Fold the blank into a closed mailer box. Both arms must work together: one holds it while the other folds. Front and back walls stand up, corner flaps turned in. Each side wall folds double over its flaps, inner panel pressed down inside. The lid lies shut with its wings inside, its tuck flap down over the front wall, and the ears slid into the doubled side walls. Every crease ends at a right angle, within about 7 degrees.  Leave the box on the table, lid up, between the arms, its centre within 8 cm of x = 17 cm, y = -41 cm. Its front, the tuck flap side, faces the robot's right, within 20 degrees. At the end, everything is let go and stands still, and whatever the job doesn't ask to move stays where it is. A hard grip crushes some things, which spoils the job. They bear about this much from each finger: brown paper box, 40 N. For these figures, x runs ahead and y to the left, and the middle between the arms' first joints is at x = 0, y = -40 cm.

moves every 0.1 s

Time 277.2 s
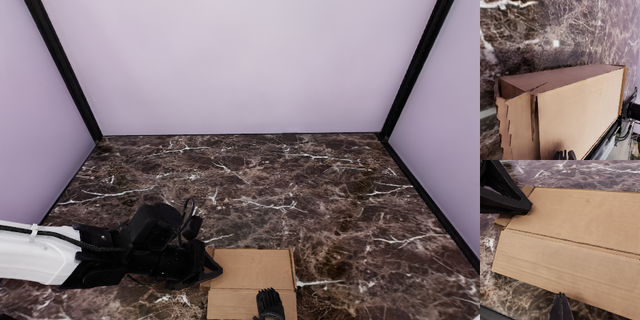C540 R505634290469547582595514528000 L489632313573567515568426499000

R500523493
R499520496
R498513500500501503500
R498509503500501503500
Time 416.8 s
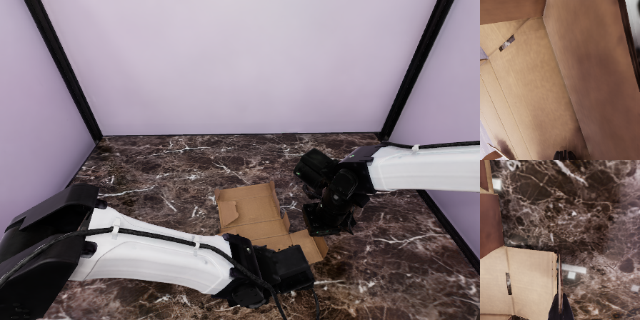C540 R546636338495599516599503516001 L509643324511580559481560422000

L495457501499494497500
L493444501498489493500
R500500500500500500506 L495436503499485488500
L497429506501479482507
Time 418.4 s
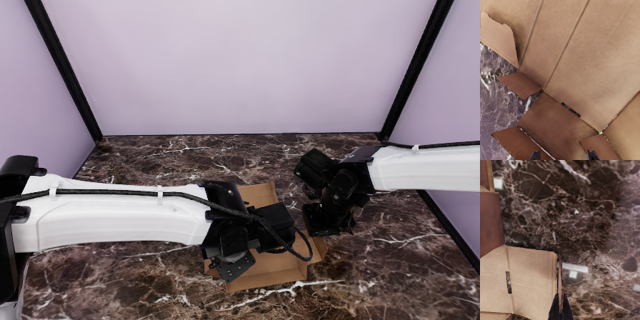C540 R546636337494599515599504516001 L489627323488591540560539430034

L506455511505469473507
L509458511505470474510
L511462512505470474507
L513466514505471475510
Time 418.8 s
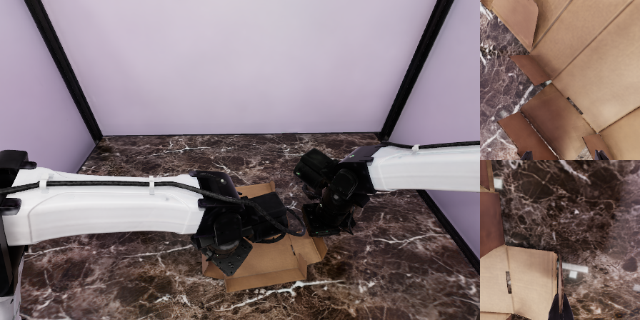C540 R546636337494599515599504516001 L487627323488593534580529448047

L514468514505471475507
L515469514505471475510
L515470514505471476507
L515471514505471476510
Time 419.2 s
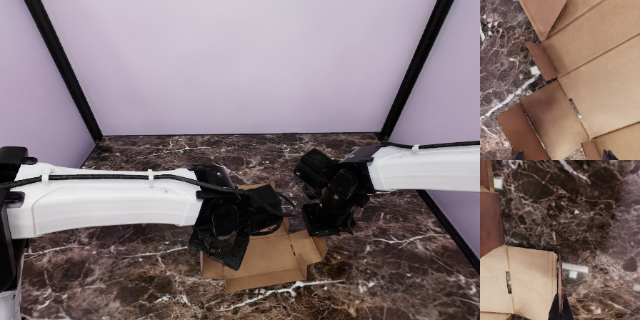C540 R546636337494599515599504516001 L486628323489595529593520469058

L515472515505471476507
L515473515505471476511
L515474515505471477507
L515475515506471477510
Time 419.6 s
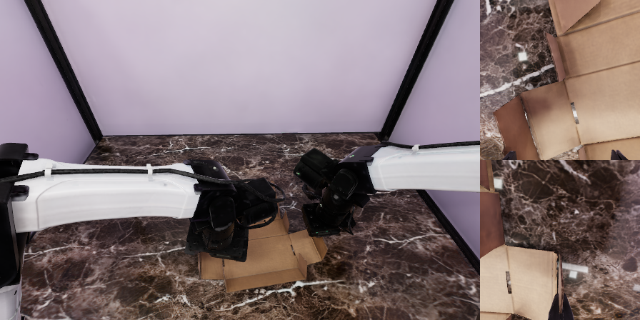C540 R546636337494599515599504516001 L486629324491597523599510494071

L515474515506471477506
L515473514507478480500
L516469514508486482500
L517467514510492485500
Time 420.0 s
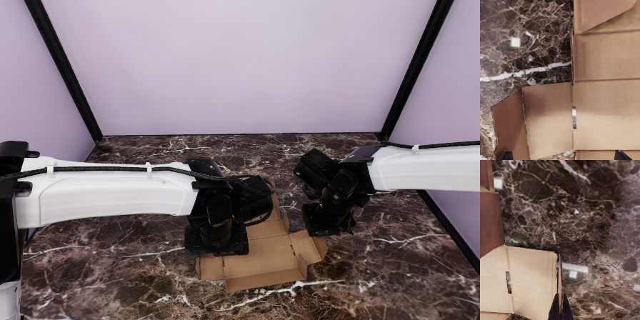C540 R546636337494599515599504516001 L486631324493598520599504512075

L517467514510495486500
L516467514510496487500
L516468514510496488500
L514469513510497489500
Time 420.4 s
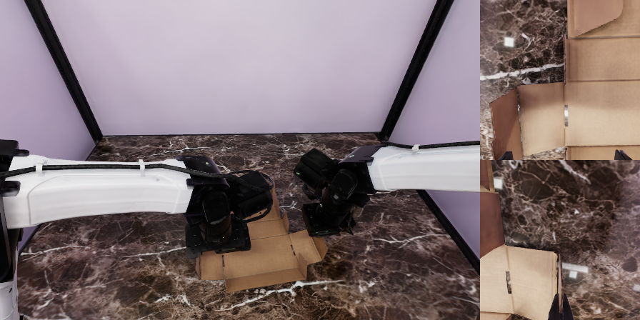C540 R546636337494599515599504516001 L487628325499598522599498515075

L511476511508498492500
L508485509506499495500
L505493506504500498500
L503498504
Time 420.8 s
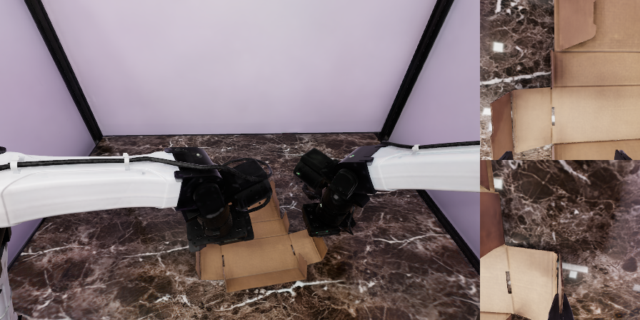C540 R546636337494599515599504516001 L490623327504596528598491516075

hold
hold
L500502499
L499504498
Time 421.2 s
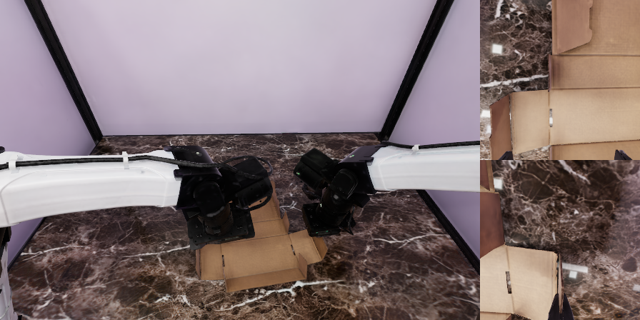C540 R546636337494599515599503516001 L490622328505596529598490516075

L499504498
L499504498
L499503498
L498503499
L498503499
L507502487504500498495
L516501474509499495495
L519501468512499494492
L523496463515498491492
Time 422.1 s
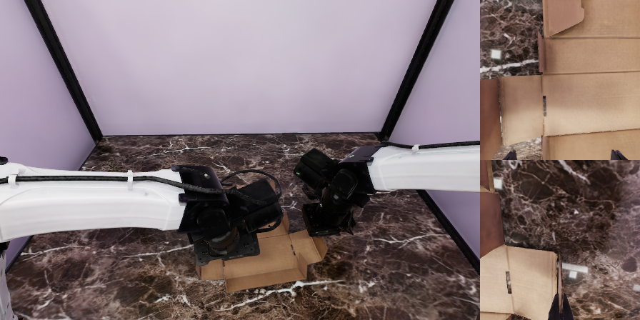C540 R546636337494599515599503516001 L494625320506594534599489512068

L525489468517495487492
L522487475517494486492
L526496480517492485492
L529504484516491484492
